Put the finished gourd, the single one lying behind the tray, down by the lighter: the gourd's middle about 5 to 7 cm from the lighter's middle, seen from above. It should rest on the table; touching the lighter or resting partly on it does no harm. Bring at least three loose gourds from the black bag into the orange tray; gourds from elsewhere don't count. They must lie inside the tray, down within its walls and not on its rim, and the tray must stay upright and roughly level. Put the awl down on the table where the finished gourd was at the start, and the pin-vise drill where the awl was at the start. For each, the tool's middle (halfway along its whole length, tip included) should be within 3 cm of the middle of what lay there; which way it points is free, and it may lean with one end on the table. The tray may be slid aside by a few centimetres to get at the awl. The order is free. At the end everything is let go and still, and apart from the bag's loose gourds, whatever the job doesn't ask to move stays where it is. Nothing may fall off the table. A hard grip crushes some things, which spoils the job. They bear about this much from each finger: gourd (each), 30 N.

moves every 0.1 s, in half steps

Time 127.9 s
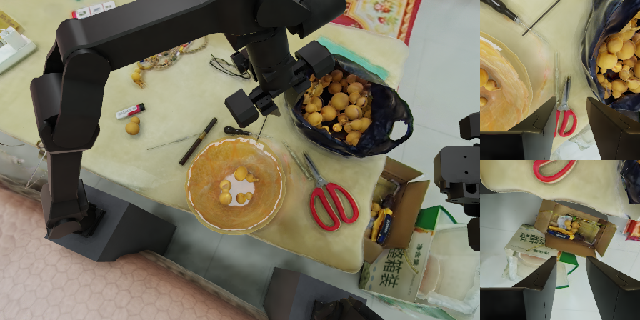C569 R584597273505600508520491598025 L521602317530595500584473548025

L492488507
L496496502
hold
hold
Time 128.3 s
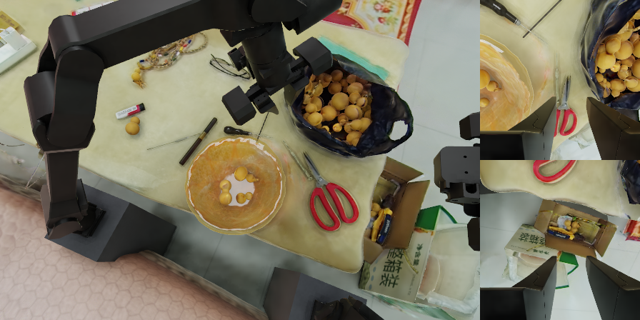C569 R584597273505600508520491598025 L520601317531595500584472547025

hold
hold
hold
hold
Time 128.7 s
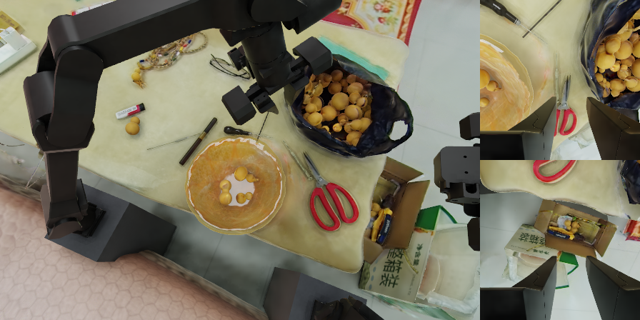C569 R584597273505600508520491598025 L520601317531595500584472547025

hold
hold
hold
hold
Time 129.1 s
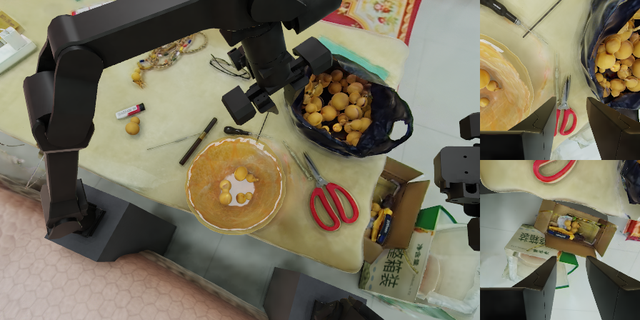C569 R584597273505600508520491598025 L520601317531595500584472547025

hold
hold
hold
hold
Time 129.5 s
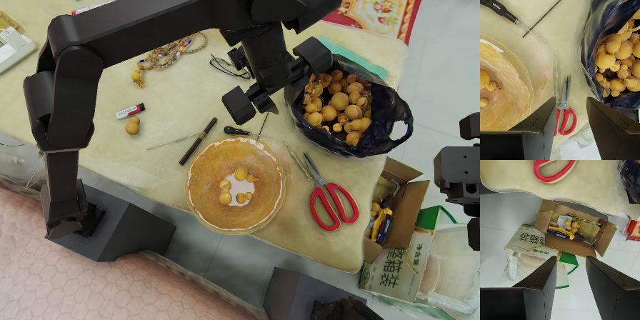C569 R584597273505600508520491598025 L520601317531595500584472547025

done
